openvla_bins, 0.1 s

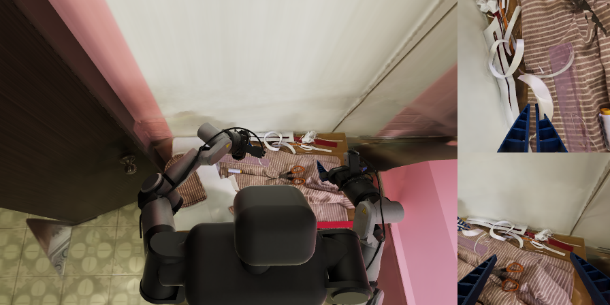R 379 28 1107, -22 -54 81, 97 -24 10, 101. L 90 -21 1295, 52 9 85, -27 96 7, 7. Camera 1307, -2 -33 -94

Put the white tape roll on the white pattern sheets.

128 128 128 128 128 128 255 118 144 121 129 127 122 9
